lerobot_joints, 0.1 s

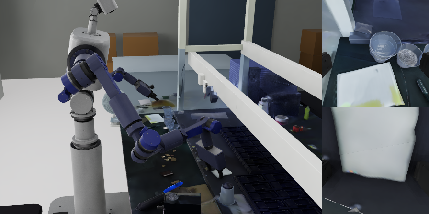R joints -45 51 49 -90 48 76 6, 562 -350 16, 29 13 -95, 42 -91 0, 75. L joints 95 88 -75 -129 14 61 -15, 378 424 130, 78 -1 -62, 0 -100 2, 82. Camera 122 -1766 869, 12 93 -34, 99 -13 0
{"right_j1.pos": -44.9, "right_j2.pos": 51.1, "right_j3.pos": 49.2, "right_j4.pos": -89.7, "right_j5.pos": 47.6, "right_j6.pos": 75.8, "right_j7.pos": 6.4, "right_grip.pos": 92, "left_j1.pos": 95.4, "left_j2.pos": 87.9, "left_j3.pos": -74.9, "left_j4.pos": -128.8, "left_j5.pos": 14.0, "left_j6.pos": 61.5, "left_j7.pos": -15.0, "left_grip.pos": 100}

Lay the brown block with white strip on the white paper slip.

{"right_j1.pos": -44.9, "right_j2.pos": 51.1, "right_j3.pos": 49.2, "right_j4.pos": -89.7, "right_j5.pos": 47.6, "right_j6.pos": 75.8, "right_j7.pos": 6.4, "right_grip.pos": 92, "left_j1.pos": 95.4, "left_j2.pos": 87.9, "left_j3.pos": -74.9, "left_j4.pos": -128.8, "left_j5.pos": 14.0, "left_j6.pos": 61.5, "left_j7.pos": -15.0, "left_grip.pos": 99}
